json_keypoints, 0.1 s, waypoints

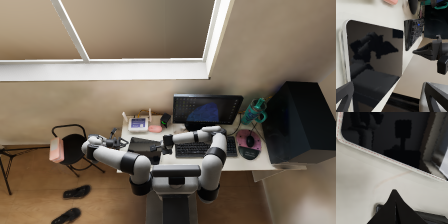R 252 45 65, -7 6 -100, 98 16 -6, 0. L 303 329 89, 7 -91 -40, -12 -41 91, 88. Camera -145 36 1300, 51 -1 -86, -1 -100 0
{"right": {"points": [260.9, 37.5, 184.8, 242.2, 43.1, 66.0, 261.9, 46.4, 64.7]}, "left": {"points": [294.9, 438.2, 137.4, 296.7, 306.6, 138.1, 309.4, 350.5, 40.3]}}

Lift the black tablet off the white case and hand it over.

{"right": {"points": [257.7, 42.4, 179.6, 239.1, 47.4, 60.8, 258.7, 50.8, 59.5]}, "left": {"points": [291.9, 442.8, 127.5, 293.9, 311.1, 132.1, 305.2, 352.8, 32.2]}}
